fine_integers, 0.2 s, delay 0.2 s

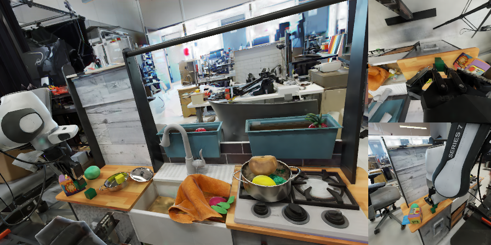R 525 237 208, 15 -2 -99, 12 99 0, 29. Camera 188 -407 537, 85 42 -31, 38 -90 -20
52474,23748,20762,1733,29877,-183,2926

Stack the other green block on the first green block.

54250,24435,20284,1696,29650,-94,4
